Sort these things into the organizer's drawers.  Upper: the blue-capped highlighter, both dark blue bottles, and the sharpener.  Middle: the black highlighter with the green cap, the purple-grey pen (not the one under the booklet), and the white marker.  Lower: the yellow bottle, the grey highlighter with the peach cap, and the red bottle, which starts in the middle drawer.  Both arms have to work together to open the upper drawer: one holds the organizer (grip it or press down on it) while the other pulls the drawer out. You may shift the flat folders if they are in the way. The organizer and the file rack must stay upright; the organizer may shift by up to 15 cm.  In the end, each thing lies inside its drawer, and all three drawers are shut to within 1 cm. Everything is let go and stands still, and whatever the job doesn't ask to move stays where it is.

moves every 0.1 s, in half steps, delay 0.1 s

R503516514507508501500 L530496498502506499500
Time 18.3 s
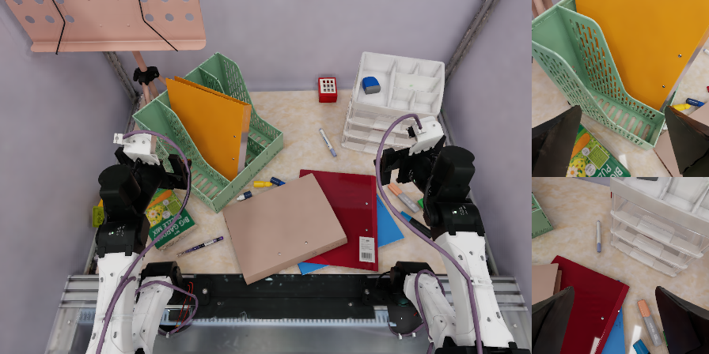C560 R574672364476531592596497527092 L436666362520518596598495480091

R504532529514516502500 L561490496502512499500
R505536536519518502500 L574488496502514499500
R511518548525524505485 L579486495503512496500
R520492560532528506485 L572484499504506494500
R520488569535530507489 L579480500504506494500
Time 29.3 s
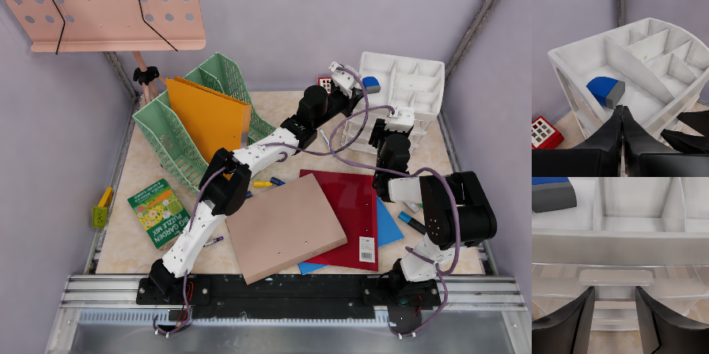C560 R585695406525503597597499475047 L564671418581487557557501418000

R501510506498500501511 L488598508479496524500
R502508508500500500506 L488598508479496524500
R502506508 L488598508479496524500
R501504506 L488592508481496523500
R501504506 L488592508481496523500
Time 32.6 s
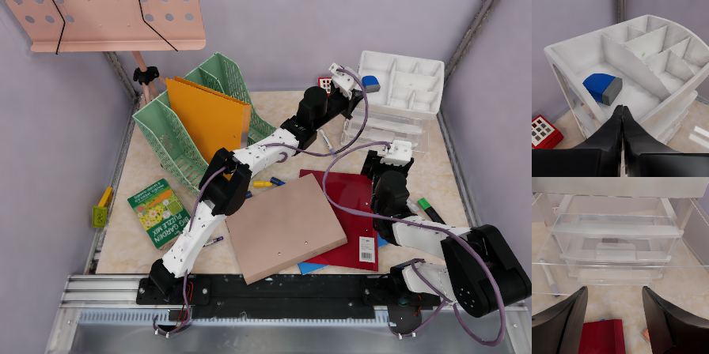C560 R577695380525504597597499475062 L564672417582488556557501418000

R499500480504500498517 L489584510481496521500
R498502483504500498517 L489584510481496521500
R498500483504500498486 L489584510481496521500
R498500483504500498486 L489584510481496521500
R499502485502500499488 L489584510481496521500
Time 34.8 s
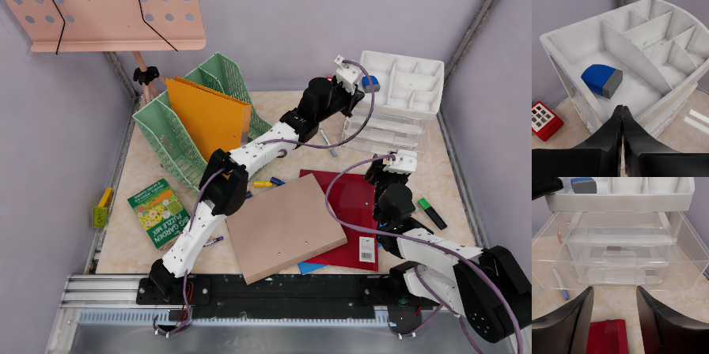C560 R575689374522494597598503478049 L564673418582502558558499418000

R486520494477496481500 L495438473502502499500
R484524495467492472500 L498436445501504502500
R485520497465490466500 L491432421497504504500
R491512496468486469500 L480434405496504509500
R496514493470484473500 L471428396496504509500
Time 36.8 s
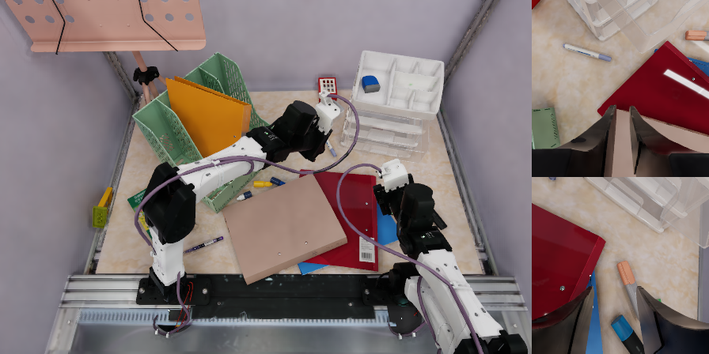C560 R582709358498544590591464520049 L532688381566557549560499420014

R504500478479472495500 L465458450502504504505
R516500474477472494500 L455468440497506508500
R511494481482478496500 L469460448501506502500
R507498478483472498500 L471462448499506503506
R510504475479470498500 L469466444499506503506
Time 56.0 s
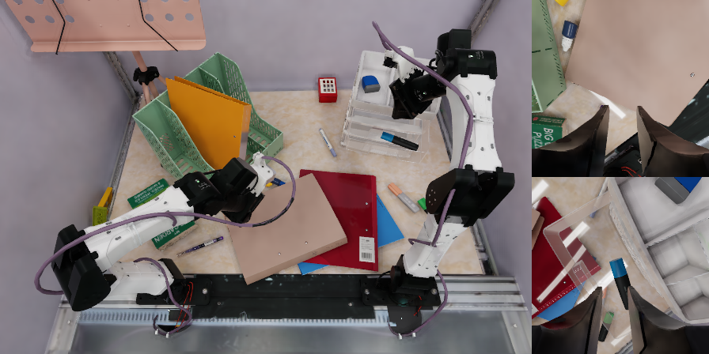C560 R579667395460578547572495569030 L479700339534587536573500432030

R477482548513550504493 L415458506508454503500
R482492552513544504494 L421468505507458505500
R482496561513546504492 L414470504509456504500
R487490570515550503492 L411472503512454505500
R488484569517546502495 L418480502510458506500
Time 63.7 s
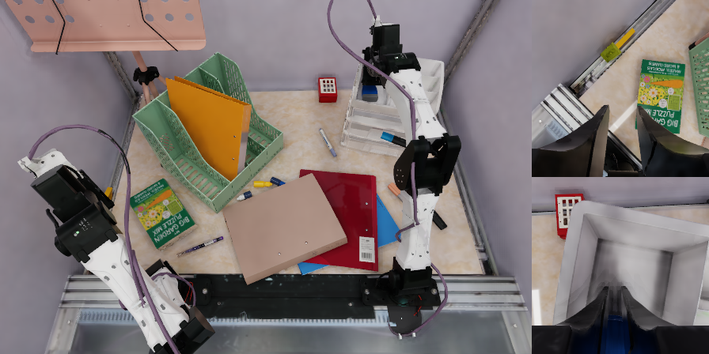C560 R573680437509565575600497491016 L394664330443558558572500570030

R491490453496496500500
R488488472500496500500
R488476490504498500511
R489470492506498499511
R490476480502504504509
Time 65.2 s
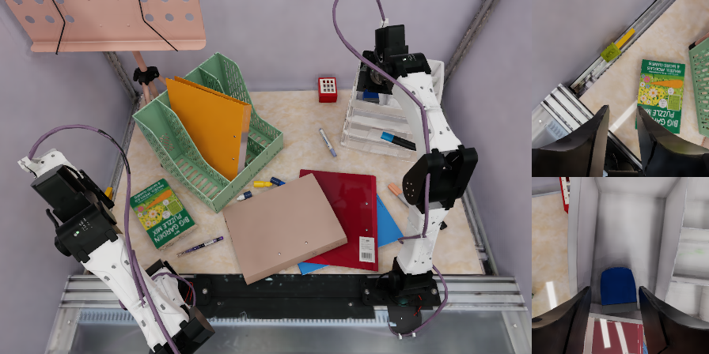C560 R570674422510570570598503483055 L394664330443558558572500570030

R503486496501508497500
R502488499503506496500
R503486501503504496500
R501488502503504496500
R501488502
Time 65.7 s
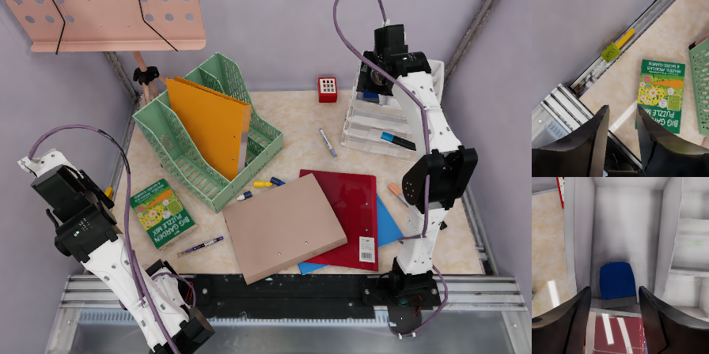C560 R570673421511571569598504480055 L394664330443558558572500570030

R502494504
R503502501
R503506501
R501508502
R501506502
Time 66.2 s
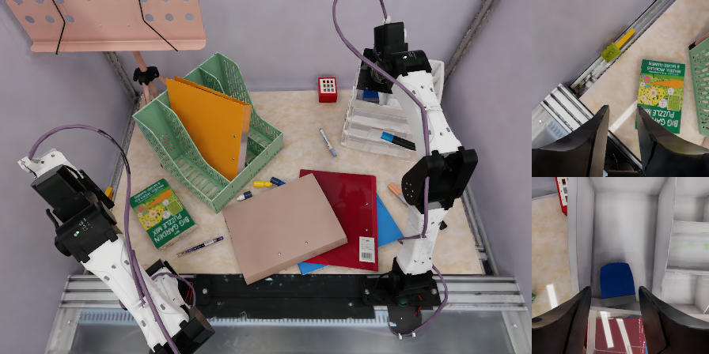C560 R571671421513570570598503479055 L394664330443558558572500570030

R499506503
R499506503
R499506503
R499506503
R499506503
R499506503
R501506502
R499506503
R499506503
R499506503
R499506503
R499504503
R501504502
R499504503
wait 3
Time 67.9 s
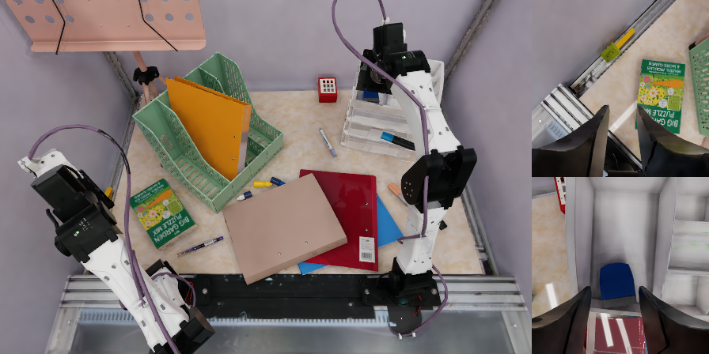C560 R571672421513570570598502479055 L394664330443558558572500570030

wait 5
R503504501
R505510502
R509514504498502501500
R507516505
R508522503
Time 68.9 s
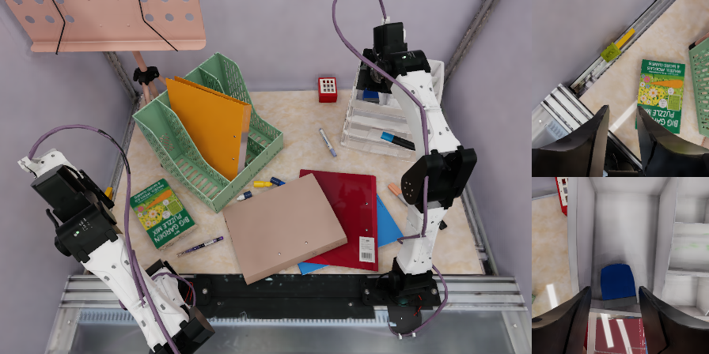C560 R570672421513570570598503479055 L394664330443558558572500570030

R506528504496502500500
R508526503
R507534501491502500500
R506540499490502498500
R506538499491502500500
R507534496491502500500
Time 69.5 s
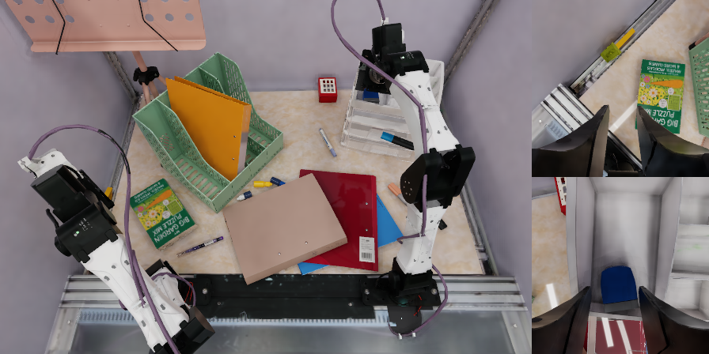C560 R570674422513571570598502479055 L394664330443558558572500570030

R508534494491502500500
R508534494491502500500
R508540494490502498500
R506546495488500499500
R508546494488500499500
R507540496490502498500
R509534495490502498500
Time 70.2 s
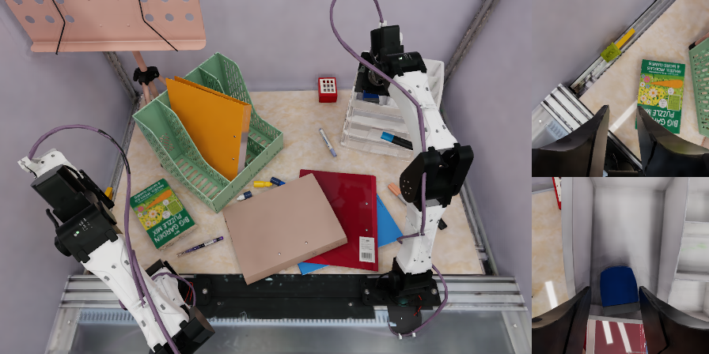C560 R570676422513572568598502479055 L394664330443558558572500570030

R509530495493502499500
R509528495493502499500
R509524495493502499471
R509520495495502498471
R505516497496500500478
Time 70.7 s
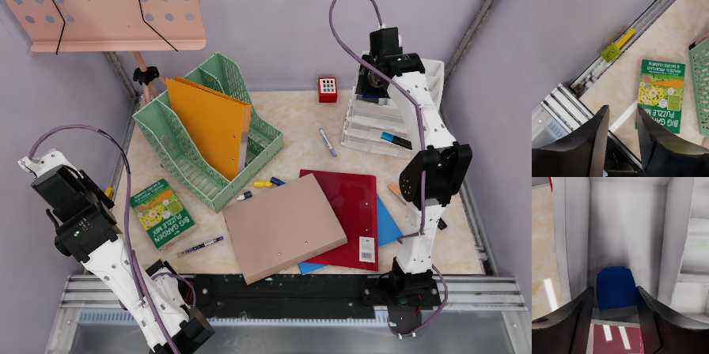C560 R571678422514573567598501479045 L394664330443558558572500570030

R503514496496500500484
R504514494496500500485
R503514492495500498485
R503508492
R500500500500500500490
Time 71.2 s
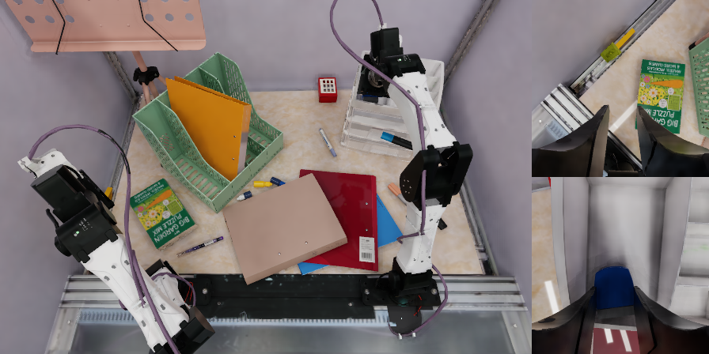C560 R571678423514572568598502478041 L394664330443558558572500570030

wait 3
R500490500503500501490
R500478500505500502490
R500462500510500502490
R500444500514500502490
R501428502519500502490
R501414502521500502490
R501414502521500502490
R501416502521500502490
R500422500520500503490
R499426498519500502490
R499426498519500502490
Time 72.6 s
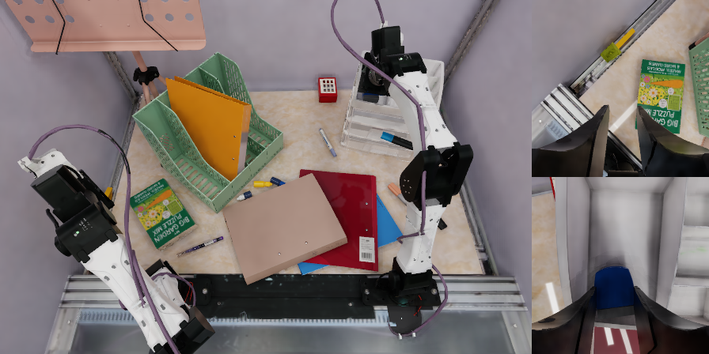C560 R571677423514572569598502478041 L394664330443558558572500570030

R499426498519500502490
R499430498517500502490
R500442496514500502490
R500466496510500502490
R499496498
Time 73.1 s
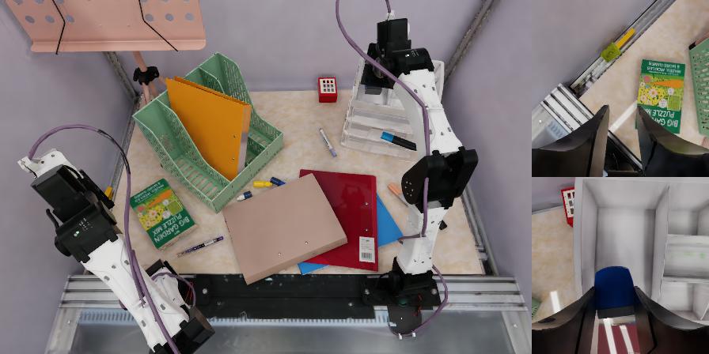C560 R571667423513566574598505478041 L394664330443558558572500570030

R497516504
R496528506
R496528506495500498490
R496528506495500498490
R498526505
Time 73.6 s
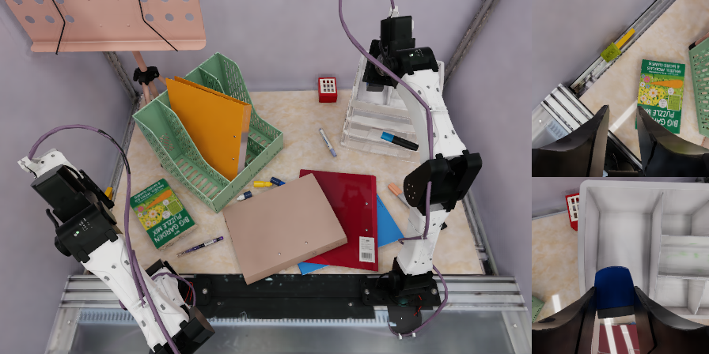C560 R571664423513564576597506479041 L394664330443558558572500570030

R498522505
R498518505
R498514505
R502512504
R503506501
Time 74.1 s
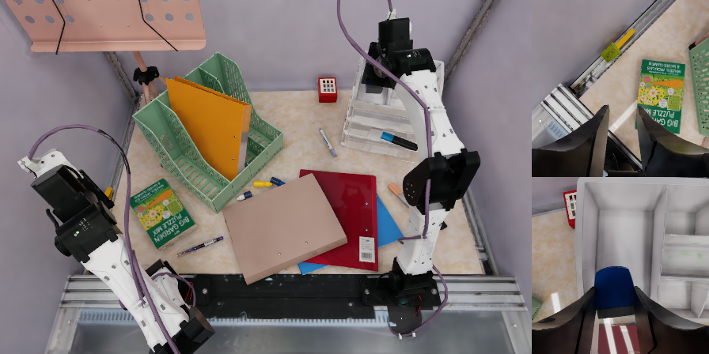C560 R571667423513565575598506479041 L394664330443558558572500570030

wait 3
R502496499
hold
R494470480503496501490
R489442461504492500490
R484446434503490501490
R481450406503488501490
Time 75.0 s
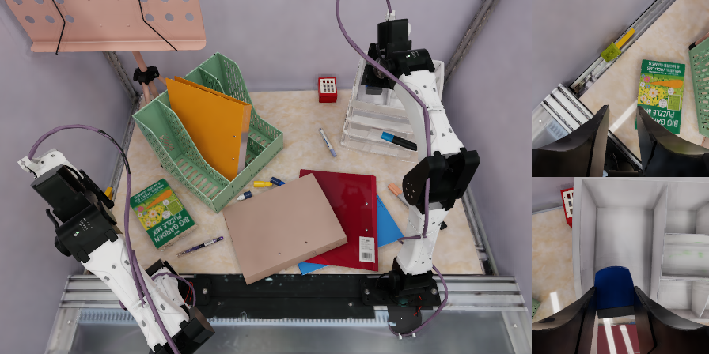C560 R571668423513566574597505478041 L394664330443558558572500570030

R476464388502488504490
R475482389502486504490
R472498406505486504490
R475502439505488504490
R478524462503488505490
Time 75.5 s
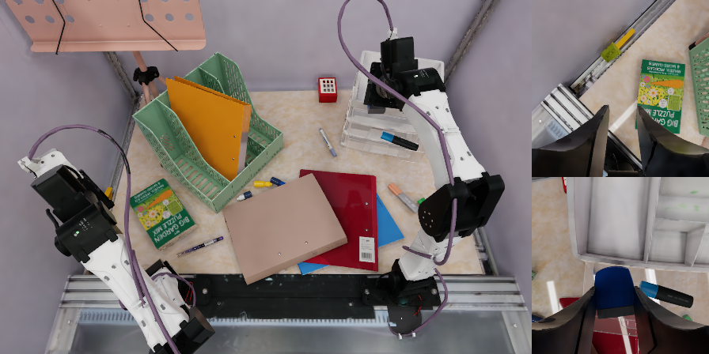C560 R570668403511569571598503482041 L394664330443558558572500570030

R482536478504488507490
R486552478502488508490
R486556487497486508490
R488542504502488508490
R487532514504488507490
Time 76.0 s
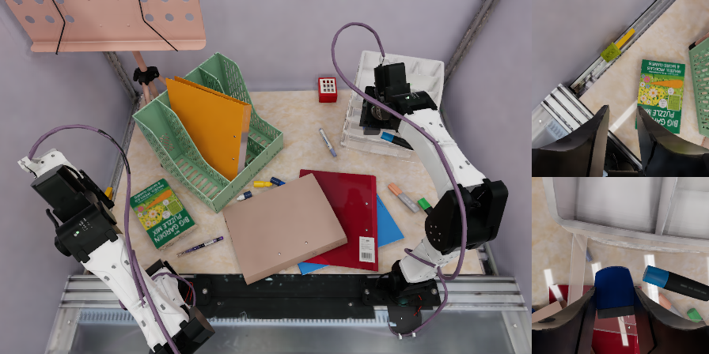C560 R568682398507573567599503485041 L394664330443558558572500570030

R492530515501490506490
R495520512501490506490
R496522509497492504490
R496528505495492503490
R496532500492494502490
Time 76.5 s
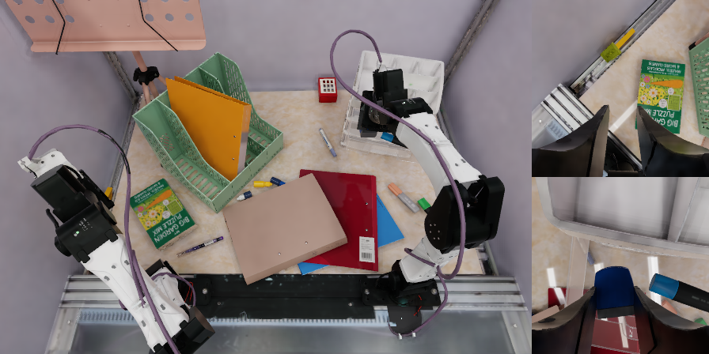C560 R567687400504573568599505488041 L394664330443558558572500570030

R495532498492494502490
R496528497492494502490
R496524497492494502490
R496524497492494502490
R496526497492494502490
